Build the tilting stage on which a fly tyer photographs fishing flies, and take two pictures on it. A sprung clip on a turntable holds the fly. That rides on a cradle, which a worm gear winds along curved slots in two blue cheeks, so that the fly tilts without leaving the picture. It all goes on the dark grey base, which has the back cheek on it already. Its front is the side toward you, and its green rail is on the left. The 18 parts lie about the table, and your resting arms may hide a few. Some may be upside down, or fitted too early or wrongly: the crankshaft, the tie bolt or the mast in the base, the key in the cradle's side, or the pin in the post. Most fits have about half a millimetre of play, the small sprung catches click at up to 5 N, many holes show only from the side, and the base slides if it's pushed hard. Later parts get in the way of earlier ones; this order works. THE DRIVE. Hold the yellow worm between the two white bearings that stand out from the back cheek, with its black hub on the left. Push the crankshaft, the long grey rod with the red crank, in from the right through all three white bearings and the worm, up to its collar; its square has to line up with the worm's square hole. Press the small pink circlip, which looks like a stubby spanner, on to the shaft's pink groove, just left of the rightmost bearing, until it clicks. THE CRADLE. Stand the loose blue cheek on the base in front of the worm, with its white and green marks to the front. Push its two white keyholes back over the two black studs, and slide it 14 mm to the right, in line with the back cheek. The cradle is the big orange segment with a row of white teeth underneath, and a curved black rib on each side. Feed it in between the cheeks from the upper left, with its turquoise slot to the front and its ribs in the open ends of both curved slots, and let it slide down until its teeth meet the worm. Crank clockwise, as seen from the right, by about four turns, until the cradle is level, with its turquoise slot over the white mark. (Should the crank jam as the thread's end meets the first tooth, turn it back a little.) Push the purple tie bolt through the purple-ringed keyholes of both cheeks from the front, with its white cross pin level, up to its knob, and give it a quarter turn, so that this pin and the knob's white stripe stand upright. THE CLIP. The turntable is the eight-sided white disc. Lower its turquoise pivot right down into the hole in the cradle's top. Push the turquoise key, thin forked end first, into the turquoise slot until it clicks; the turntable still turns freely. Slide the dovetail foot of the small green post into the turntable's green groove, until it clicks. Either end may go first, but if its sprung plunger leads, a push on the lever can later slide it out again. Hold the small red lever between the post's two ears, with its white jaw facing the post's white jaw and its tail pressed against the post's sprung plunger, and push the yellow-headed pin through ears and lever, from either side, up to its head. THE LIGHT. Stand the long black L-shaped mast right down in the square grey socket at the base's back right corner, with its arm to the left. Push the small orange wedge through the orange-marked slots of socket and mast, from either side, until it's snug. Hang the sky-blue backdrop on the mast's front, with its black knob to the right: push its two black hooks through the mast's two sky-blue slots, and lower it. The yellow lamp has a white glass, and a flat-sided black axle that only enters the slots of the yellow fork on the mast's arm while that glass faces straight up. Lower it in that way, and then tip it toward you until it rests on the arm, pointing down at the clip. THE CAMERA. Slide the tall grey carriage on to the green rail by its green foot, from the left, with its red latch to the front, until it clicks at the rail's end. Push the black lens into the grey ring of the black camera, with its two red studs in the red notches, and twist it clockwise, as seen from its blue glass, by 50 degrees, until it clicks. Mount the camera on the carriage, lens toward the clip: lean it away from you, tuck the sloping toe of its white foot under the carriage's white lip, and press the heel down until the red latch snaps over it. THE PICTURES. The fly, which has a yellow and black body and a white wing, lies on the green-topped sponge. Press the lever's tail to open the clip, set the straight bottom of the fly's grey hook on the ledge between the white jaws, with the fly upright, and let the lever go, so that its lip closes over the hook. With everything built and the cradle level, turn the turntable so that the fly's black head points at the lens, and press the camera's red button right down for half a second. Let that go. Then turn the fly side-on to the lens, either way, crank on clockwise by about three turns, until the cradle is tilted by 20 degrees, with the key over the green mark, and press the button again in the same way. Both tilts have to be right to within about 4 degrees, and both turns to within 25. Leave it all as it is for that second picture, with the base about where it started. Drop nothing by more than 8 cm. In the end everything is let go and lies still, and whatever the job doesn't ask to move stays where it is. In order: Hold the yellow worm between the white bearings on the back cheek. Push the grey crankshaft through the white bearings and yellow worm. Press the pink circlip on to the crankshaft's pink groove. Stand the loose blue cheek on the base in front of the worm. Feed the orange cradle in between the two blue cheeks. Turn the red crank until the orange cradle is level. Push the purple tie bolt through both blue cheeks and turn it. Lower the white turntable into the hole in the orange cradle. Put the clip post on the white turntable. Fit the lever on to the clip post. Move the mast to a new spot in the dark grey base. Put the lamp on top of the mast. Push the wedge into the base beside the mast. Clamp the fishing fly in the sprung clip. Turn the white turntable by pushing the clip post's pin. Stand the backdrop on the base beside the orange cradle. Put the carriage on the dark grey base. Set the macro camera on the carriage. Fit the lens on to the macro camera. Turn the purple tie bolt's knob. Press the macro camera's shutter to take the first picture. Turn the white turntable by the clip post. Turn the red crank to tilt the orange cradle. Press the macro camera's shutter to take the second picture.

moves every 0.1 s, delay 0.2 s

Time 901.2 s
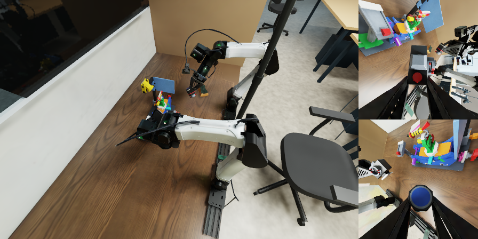C551 R516639406449572452493552585038 L496636356514555582552425541033

R497494478501483518490
R498494478501483518490
R498494477501483517490
R498494476502483517490
R498495476502484518490
